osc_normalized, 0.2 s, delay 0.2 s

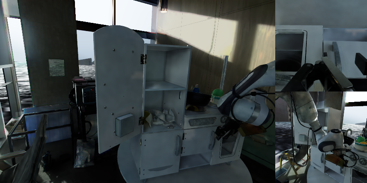R 452 -267 324, 36 -9 -93, 21 98 -1, 55. Camera 56 496 746, 87 -45 -22, -45 -89 3

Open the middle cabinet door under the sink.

[0.006, -0.004, -0.011, 0.000, -0.004, 0.006, 0.27]
